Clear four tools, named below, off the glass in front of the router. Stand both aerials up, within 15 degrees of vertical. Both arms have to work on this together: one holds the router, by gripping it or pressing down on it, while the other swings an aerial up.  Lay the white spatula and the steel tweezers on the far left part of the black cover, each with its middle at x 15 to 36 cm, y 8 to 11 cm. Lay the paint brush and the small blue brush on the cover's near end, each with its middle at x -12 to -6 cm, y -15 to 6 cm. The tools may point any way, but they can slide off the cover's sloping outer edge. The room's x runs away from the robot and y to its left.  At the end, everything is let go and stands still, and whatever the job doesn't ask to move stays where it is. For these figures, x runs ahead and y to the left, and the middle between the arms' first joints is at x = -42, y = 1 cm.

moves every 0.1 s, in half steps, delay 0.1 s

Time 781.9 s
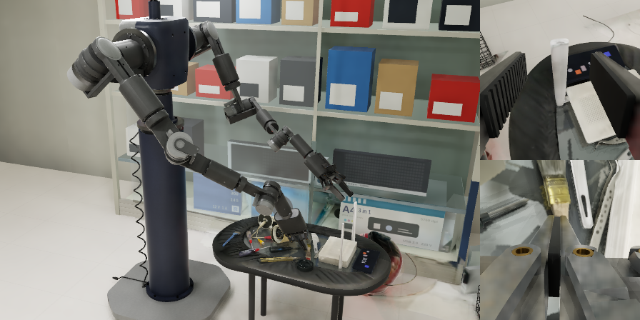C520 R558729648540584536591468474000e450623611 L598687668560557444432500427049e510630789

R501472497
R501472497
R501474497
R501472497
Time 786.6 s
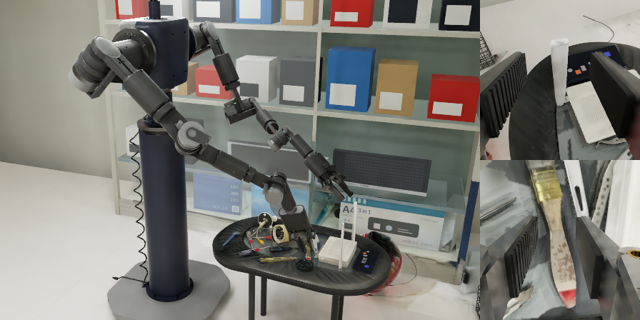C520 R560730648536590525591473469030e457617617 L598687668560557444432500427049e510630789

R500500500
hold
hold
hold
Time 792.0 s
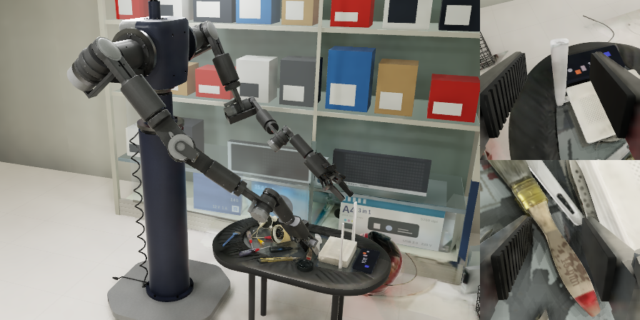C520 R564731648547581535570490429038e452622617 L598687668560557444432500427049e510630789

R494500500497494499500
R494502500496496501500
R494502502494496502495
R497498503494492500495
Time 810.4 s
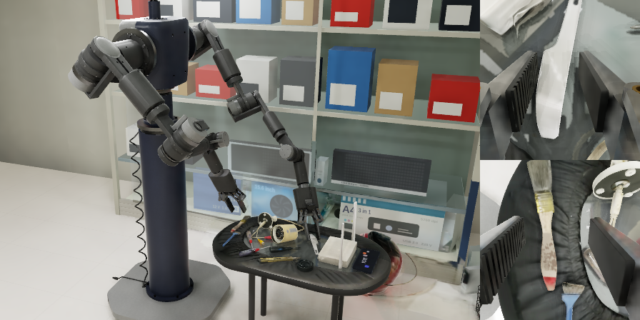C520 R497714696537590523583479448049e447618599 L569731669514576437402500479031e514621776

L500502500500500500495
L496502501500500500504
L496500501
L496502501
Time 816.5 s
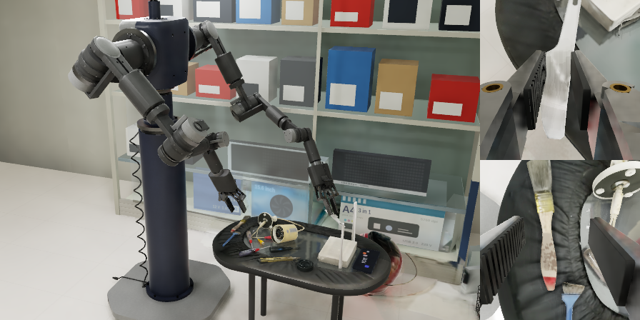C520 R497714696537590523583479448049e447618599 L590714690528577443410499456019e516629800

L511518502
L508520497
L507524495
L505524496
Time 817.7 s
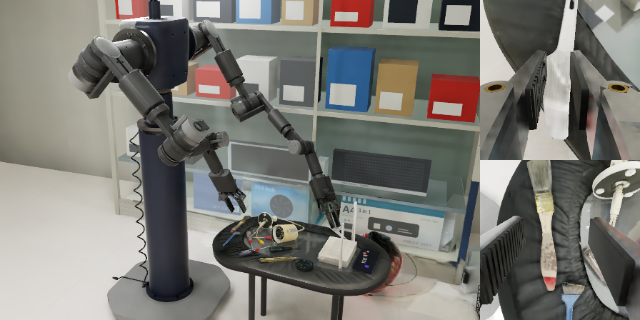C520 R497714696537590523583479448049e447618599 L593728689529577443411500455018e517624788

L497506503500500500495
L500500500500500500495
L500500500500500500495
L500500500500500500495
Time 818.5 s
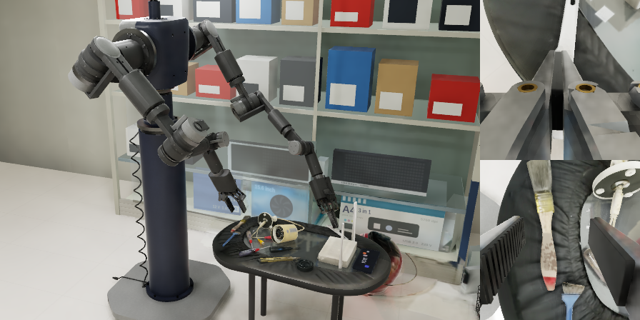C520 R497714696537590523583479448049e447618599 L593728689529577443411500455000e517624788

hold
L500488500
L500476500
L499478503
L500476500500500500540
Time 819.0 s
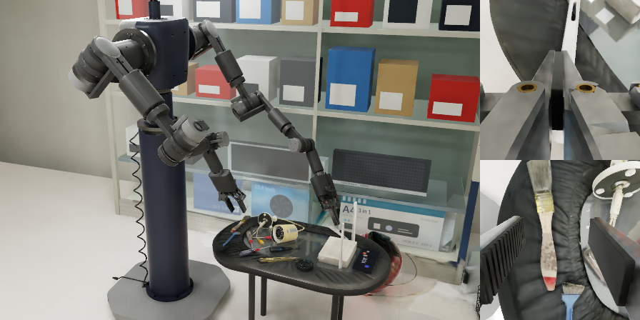C520 R497714696537590523583479448049e447618599 L594724688529576442411500455000e517624790

L500474500500500500540
L502472499499500498540
L501472502500500500520
L499472503500500500508
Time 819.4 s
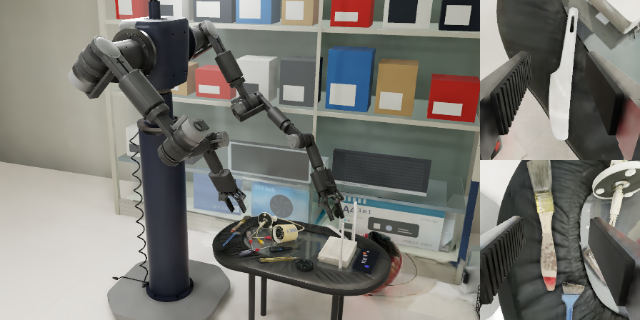C520 R497714696537590523583479448049e447618599 L594719688529577443411500455045e517626794

L503476501
L500490500e510494509
Le508494505
hold
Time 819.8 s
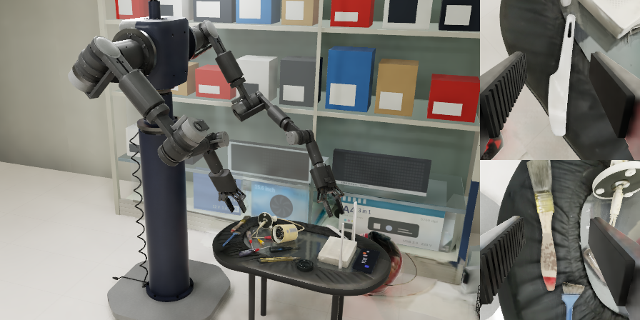C520 R497714696537590523583479448049e447618599 L593716688529577443411500455048e518626797

hold
hold
L499492498e498502501
L499476496499498503500e487512500
L503454501497494503500e470526500
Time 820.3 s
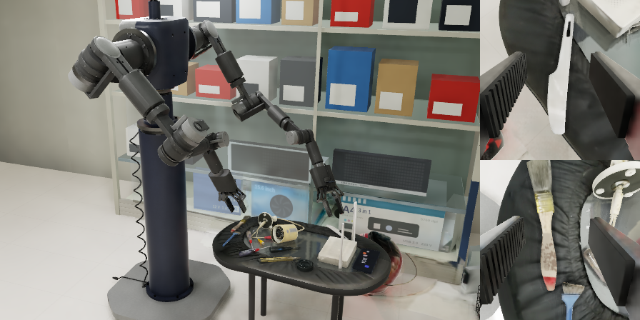C520 R497714696537590523583479448049e447618599 L594714689529577443411500455048e517627797

L515436518496486501500e458536501
L525434546498480501500e449540502
L536442581501476502500e447538500
L541452600503472501500e449534500
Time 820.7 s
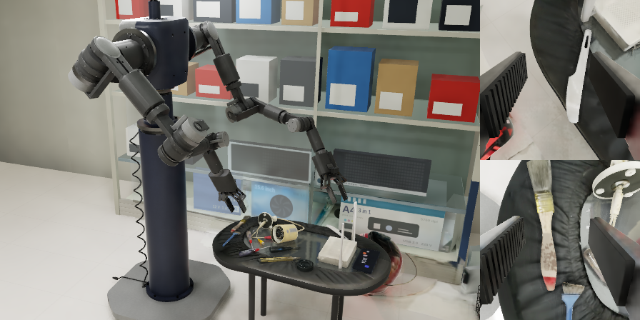C520 R497714696537590523583479448049e447618599 L599701697535577447416500445049e509633798

L531466597503474501500e457526499
L513486565501484504500e471516498
L505496526501494502500e490506497
hold
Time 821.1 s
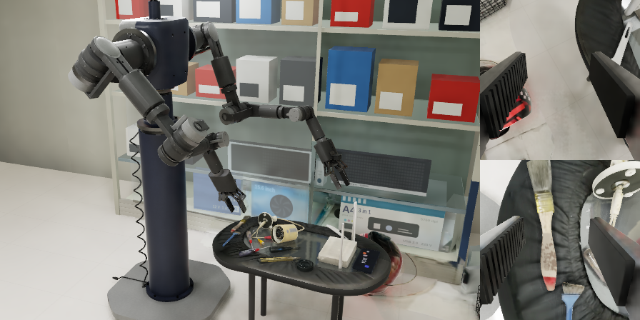C520 R497714696537590523583479448049e447618599 L604696713541579454425500434049e502638798

hold
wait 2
R503498501e499500498
R514496508503500501500e496504501
R527494516506500500500e494510507
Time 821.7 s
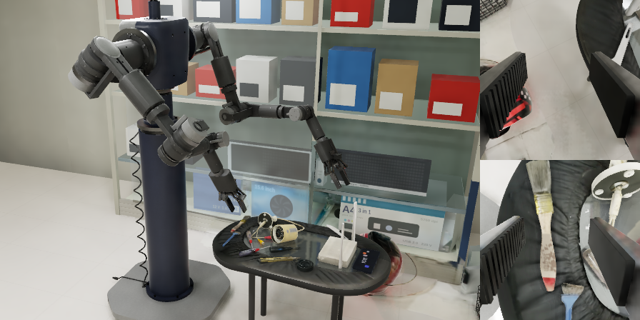C520 R498714696537590524583480448049e447618599 L604695713541579454425500433049e502638798

R544490520508502499500e492514512
R555488522509502501500e491518516
R568484524513504501500e488522519
R580482520515504501500e487524522
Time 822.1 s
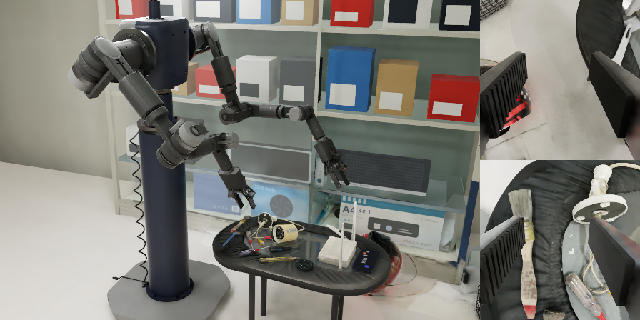C520 R506712699537589528583482447049e446621600 L604695713541579454425500433049e502638797

R588482514517506500500e486524524
R596480505521510499500e484526525
R600480493520510497500e482526526
R602484475520512497500e483526528
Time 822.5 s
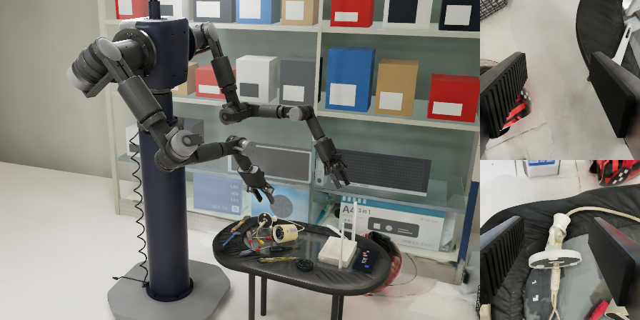C520 R528707702539583539581489442049e443626606 L604695713541579454425500433049e502638797

R603490460522516496500e483526528
R599496444521518494500e481526528
R591506430519520493500e483524528
R586514415517524494500e484522527
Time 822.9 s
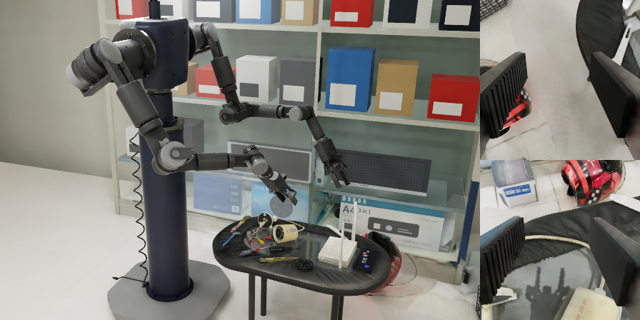C520 R550704693548574547574494433049e439631612 L604695713541579454425500433049e502638797

R569524404513524495500e484520525
R554532399511524496500e483518523
R541540397511524494500e484518519
R527546400508522497500e485516516
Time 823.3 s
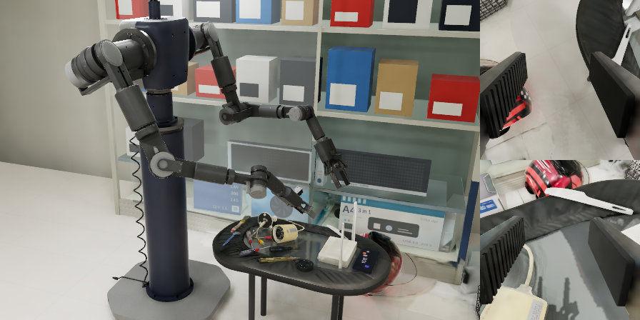C520 R563708675558568545564497423049e436635616 L604695713541579454425500433049e502638797

R513550408506520500500e489512517
R507542421504518499500e488510513
R500540436503516501500e491508510
R496530455503512501500e492506507
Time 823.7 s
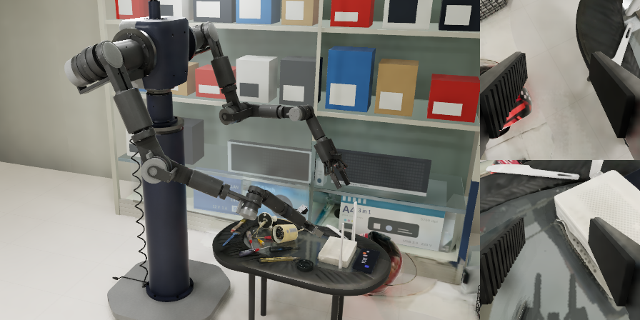C520 R568717654566564538550499414049e433638620 L604695713541579454425500433049e502638797

R495518474502506499500e495504504
R497508491e498502501
R499504498
hold
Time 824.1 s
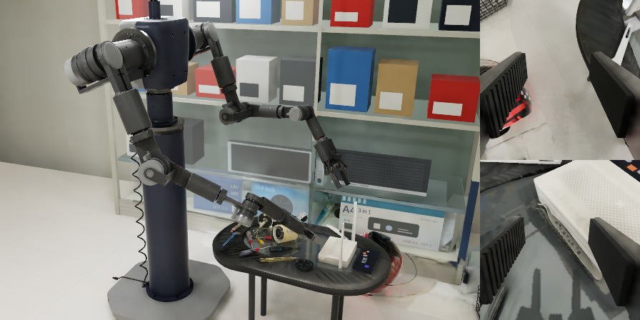C520 R568721649568564536547500412049e433639621 L604695713541579454425500433049e502638797

hold
hold
hold
R500506500500500500473
R502512499500500500473
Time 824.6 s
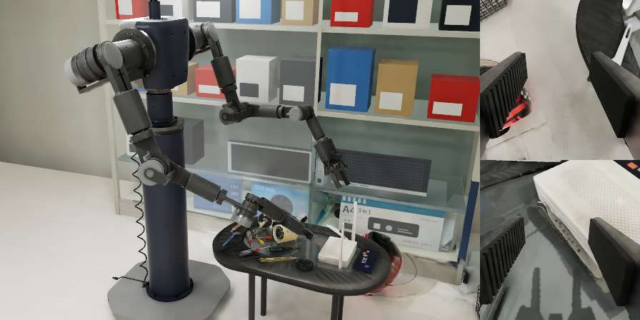C520 R567721649568564536547500412044e433639621 L604695713541579454425500433049e502638797

R502520499501500502483
R502524499
R503524501
R503524501
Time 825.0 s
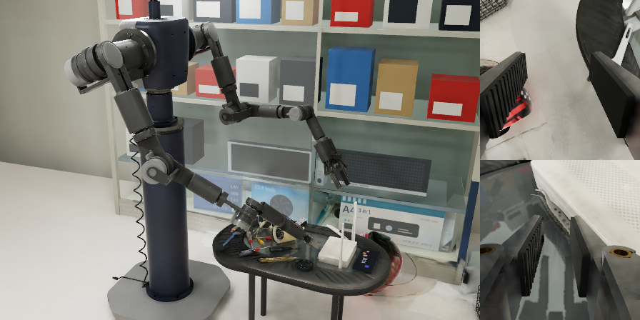C520 R567726649567564536547500412021e436637623 L604695713541579454425500433049e502638797

R506516498
R509508497
R513502495
R514500497
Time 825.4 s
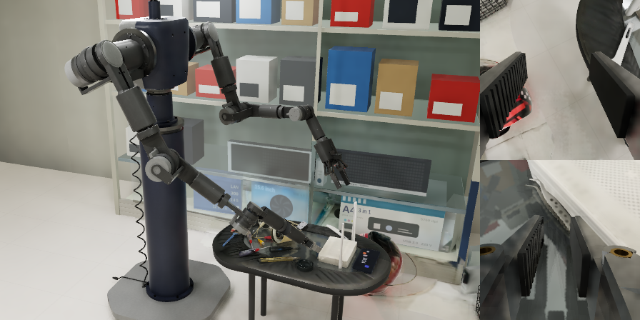C520 R568729648567564536547500412021e439635625 L604695713541579454425500433049e502638797

R510498498
R508498497
R504502499
R502504499
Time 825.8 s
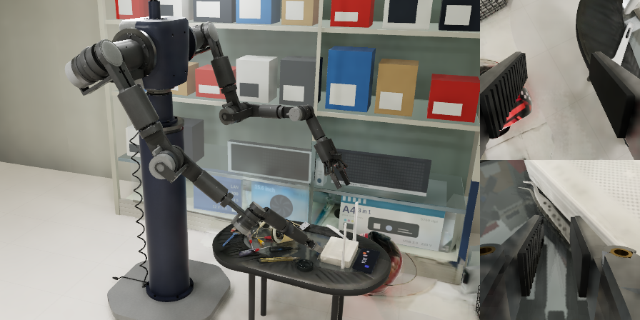C520 R570730648567564536547500412021e443633626 L604695713541579454425500433049e502638797

R498506501
R494508500
R485506506
R476502511
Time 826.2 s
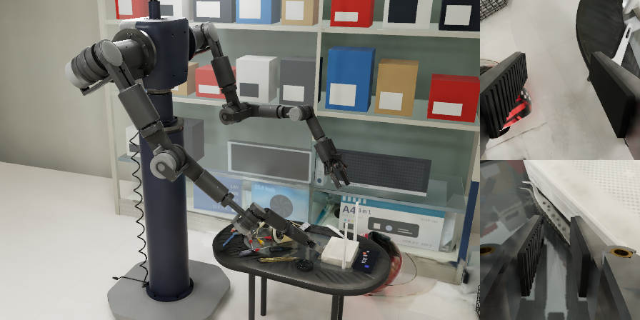C520 R571730648568564536546501411021e443633626 L604695713541579454425500433049e502638797

R471504513
R470506511
R470506511
R472504510
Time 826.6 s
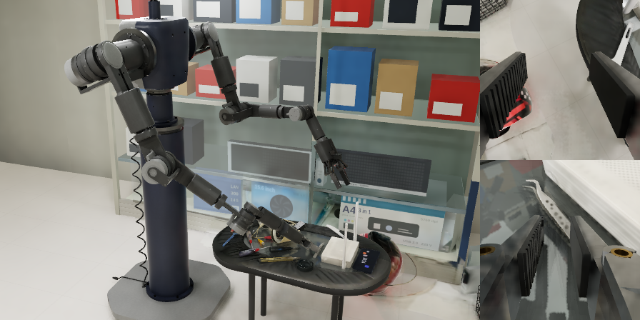C520 R566730650568564536546501411021e436638626 L604695713541579454425500433049e502638797

R483504506
R492504501
hold
R498490501
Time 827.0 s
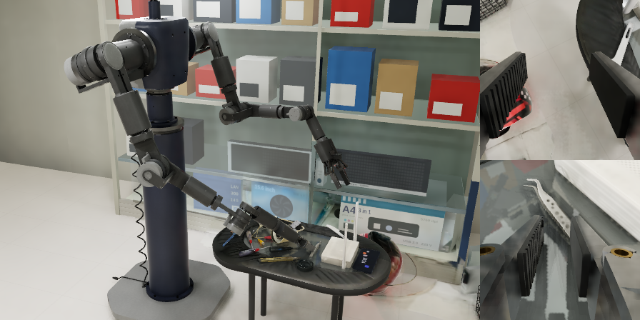C520 R563730651568564536546501411021e431640625 L604695713541579454425500433049e502638797

R500476500
R499478498
R506478498496496500525
R511478500491490499525
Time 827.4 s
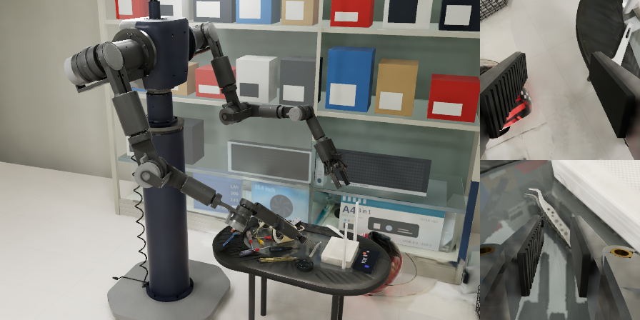C520 R562727651568564536546501411025e430641622 L604695713541579454425500433049e502638797

R513476501489488500517
R517474500492490501500
R513486500496494500500
R506496498
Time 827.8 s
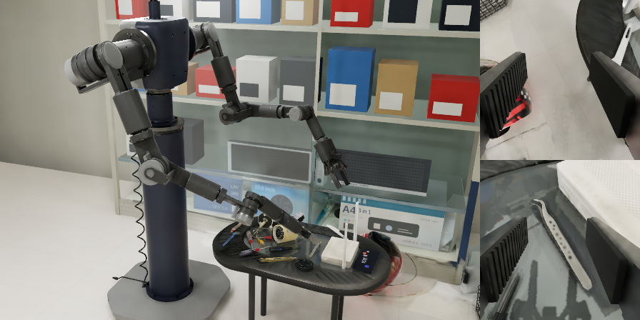C520 R565722652565567537553495415045e432639620 L604695713541579454425500433049e502638797

R500504500
R500506500
R500504500
R500504500
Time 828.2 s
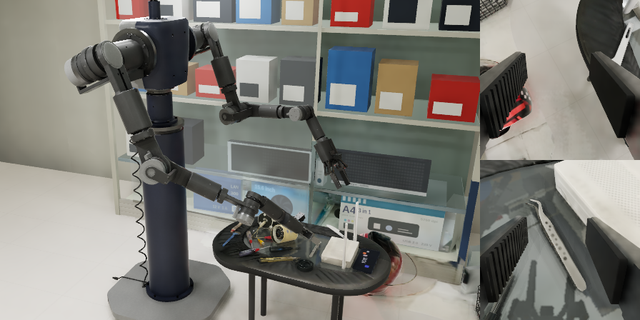C520 R565723651565567537554495416045e433638620 L604695713541579454425500433049e502638797

R500506500
R500506500
R500504500
R500504500
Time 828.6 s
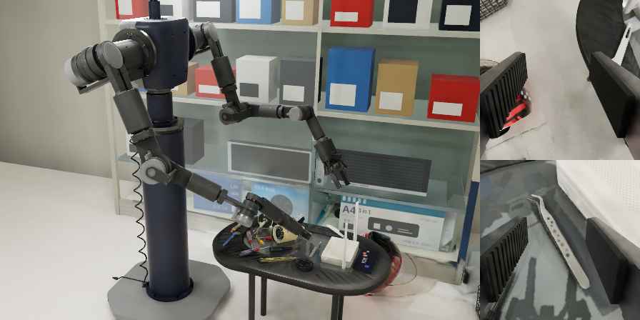C520 R565724652564567537554495416045e433638620 L604695713541579454425500433049e502638797

hold
hold
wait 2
R502506499503502501500
R503512501
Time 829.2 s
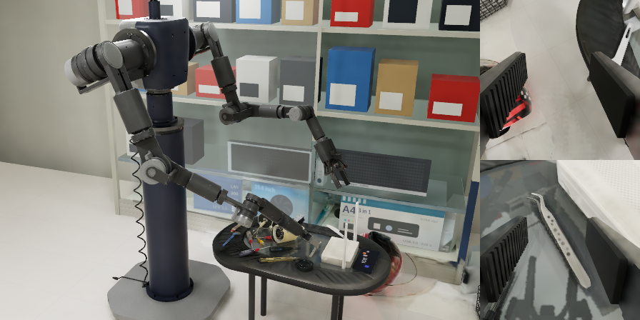C520 R565725652564567537554495416045e434638621 L604695713541579454425500433049e502638797

R503512501503500503500
R503510501505500502500
R504508499505500502500
R502510499
